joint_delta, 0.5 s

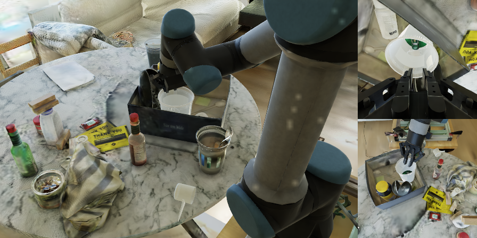R joints -202 -92 134 -158 -99 186, 479 -89 180, 35 -31 -88, 51 85 -10, 20. Camera -57 548 715, 49 -61 -62, -79 -62 0

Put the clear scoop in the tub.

R648391533677450142499
